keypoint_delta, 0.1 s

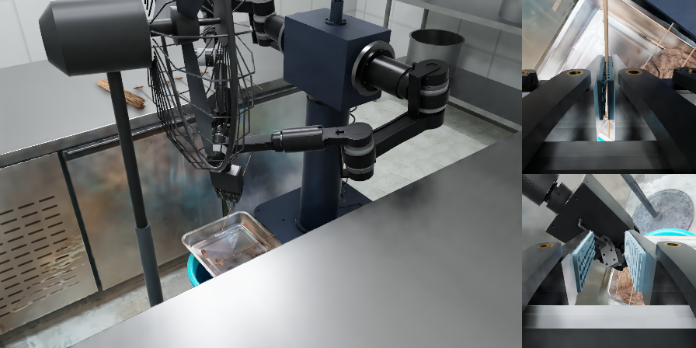R -125 780 1276, 5 61 -79, -66 61 43, 28. L -100 971 1232, 4 95 32, 94 6 -32, 1. Camera 1522, 0 56 83, 100 0 0

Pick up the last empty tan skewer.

R500500500504497498498502502 L499488493501499504510500501
